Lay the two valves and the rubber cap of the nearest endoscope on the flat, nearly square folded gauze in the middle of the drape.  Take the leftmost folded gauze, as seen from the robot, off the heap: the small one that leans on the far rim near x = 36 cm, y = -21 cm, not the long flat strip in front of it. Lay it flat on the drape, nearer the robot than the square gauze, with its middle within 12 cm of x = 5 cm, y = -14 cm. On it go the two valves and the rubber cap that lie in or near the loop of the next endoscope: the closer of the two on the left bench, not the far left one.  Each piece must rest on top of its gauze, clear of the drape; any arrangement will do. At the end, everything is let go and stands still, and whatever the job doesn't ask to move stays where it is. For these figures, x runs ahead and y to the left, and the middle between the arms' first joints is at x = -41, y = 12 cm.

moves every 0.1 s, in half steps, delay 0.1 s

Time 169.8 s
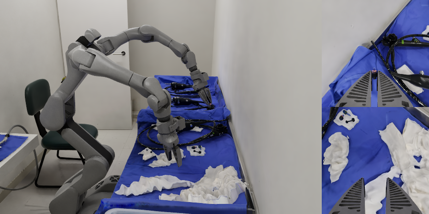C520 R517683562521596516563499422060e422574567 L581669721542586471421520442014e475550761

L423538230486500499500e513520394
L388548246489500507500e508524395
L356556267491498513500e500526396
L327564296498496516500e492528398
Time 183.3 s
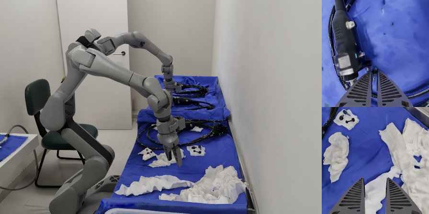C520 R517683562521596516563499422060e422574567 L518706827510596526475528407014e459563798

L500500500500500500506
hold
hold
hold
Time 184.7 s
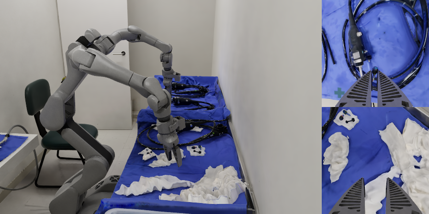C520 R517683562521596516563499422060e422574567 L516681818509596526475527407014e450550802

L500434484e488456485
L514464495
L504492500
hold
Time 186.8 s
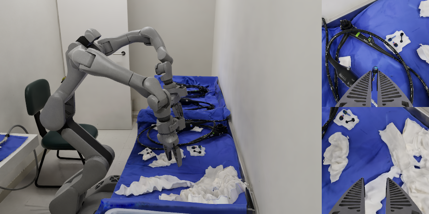C520 R517683562521596516563499422060e422574567 L527680675531595491452508413014e476550742

L306538310484502524500e499552410
L350532364490502519500e499540432
L355526398494502519500e494540442
L339514394492500521500e490540441
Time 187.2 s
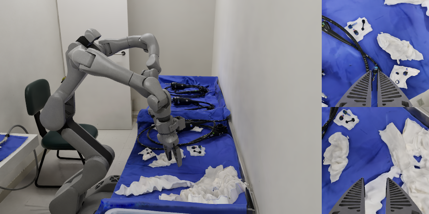C520 R517683562521596516563499422060e422574567 L498686646519597483450495414014e477558728

L333510402494502523500e488538443
L392506448497502514500e492526465
L456504478e496512484
L491502495
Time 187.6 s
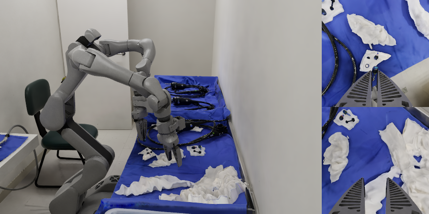C520 R517683562521596516563499422060e422574567 L473687632507598480451486414014e475564720

hold
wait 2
L503518494504502500500
L507536491508506501500
L507546491510508501500
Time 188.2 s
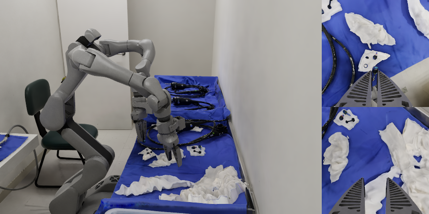C520 R517683562521596516563499422060e422574567 L473689630507598481450487414014e474565718

L507548491508508501500
L507544491508508499500
L505540491506508499500
L501524492504506500500
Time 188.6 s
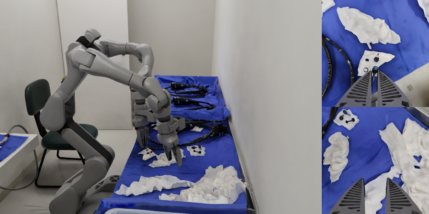C520 R517683562521596516563499422060e422574567 L475698629505599487446492416014e471571710

L500510496
hold
hold
hold
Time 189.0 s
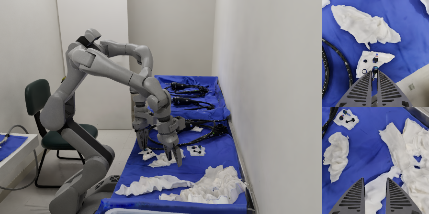C520 R517683562521596516563499422060e422574567 L474700629505599488445493417014e469573707

hold
L504510500
L504520498
L500518496
L498514496
L498506498
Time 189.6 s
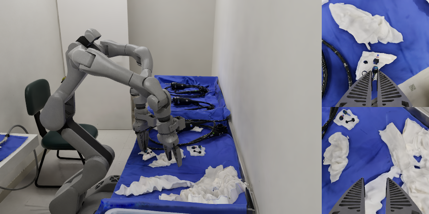C520 R517683562521596516563499422060e422574567 L475703629505599489444493417014e469575707

Le505510506
L500500498498500500514e505508506
L500502502500500502508
hold
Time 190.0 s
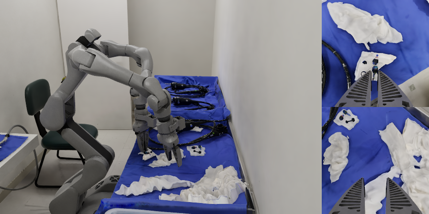C520 R517683562521596516563499422060e422574567 L475703628505599488444493417020e469576707

hold
hold
hold
L506496499
L512492501
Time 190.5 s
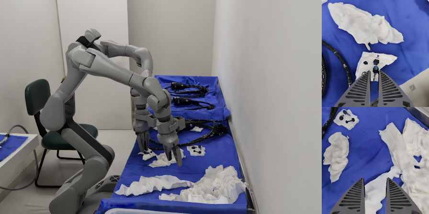C520 R517683562521596516563499422060e422574567 L475703629505599488444493417021e469576707

L510476501
L504460500
L498440502500500498507
L494428503500500498507
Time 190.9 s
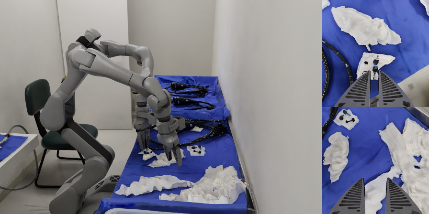C520 R517683562521596516563499422060e422574567 L475698628504599488444492417022e470573708

L500452502500500498505
L506482503
L504496504
L504498502
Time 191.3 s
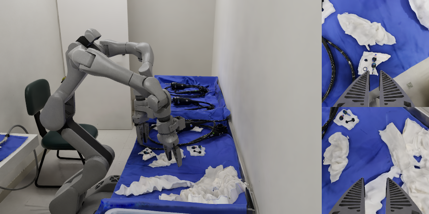C520 R517683562521596516563499422060e422574567 L474691628504599487444492418027e471568710

L504498502
L504498502
L504498502
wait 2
L509480505500500500515
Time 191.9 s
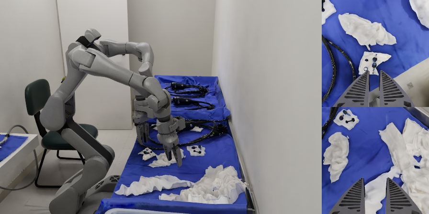C520 R517683562521596516563499422060e422574567 L475690629505599488444492417027e471568710

L517460512500500500515
L528440519500500500529
L532432521496502498522
L523456514496502496512
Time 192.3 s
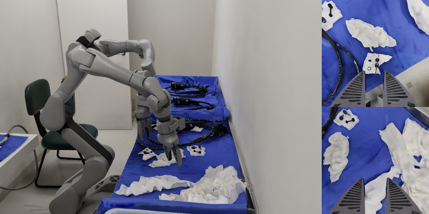C520 R517683562521596516563499422060e422574567 L478682631505599487444491417055e472563713

L509486507
hold
hold
hold
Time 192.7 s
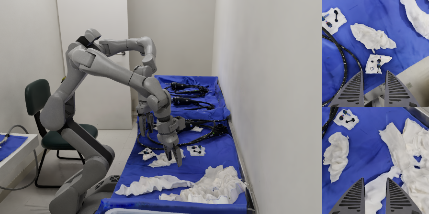C520 R517683562521596516563499422060e422574567 L480678632505599485444491418061e473560717

hold
hold
hold
hold
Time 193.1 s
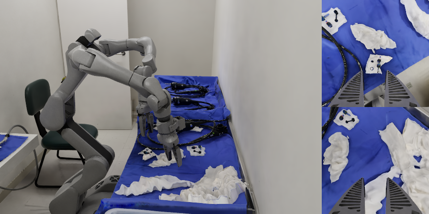C520 R517683562521596516563499422060e422574567 L480678632505599485444491418061e473560717

hold
hold
hold
hold
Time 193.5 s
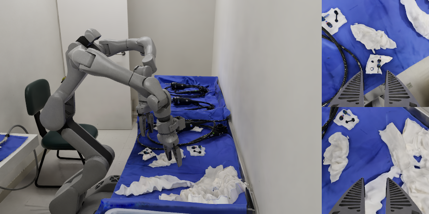C520 R517683562521596516563499422060e422574567 L480678632506599485443491418061e473560717

hold
hold
hold
hold
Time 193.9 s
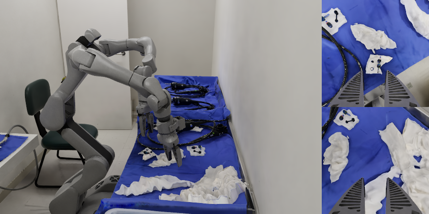C520 R517683562521596516563499422060e422574567 L480678632506599485443491418061e473560717

done
